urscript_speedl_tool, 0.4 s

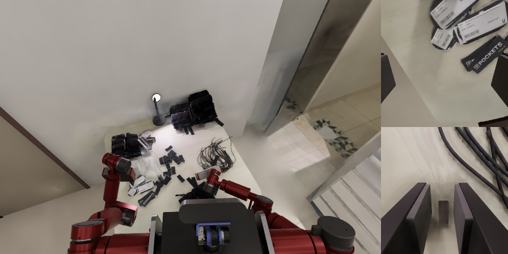R 59 1212 575, -17 89 42, 93 0 37, 18. L -404 1068 451, 0 100 0, 100 0 0, 78. Camera 1232, -2 78 62, 100 3 0

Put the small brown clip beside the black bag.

speedl(in_tool([-0.001, -0.001, 0.004, 0.00, 0.00, 0.00]), a=5) # right
rq_move(195) # right
speedl(in_tool([0.000, 0.000, 0.000, 0.00, 0.00, 0.00]), a=5) # left
rq_move(4) # left
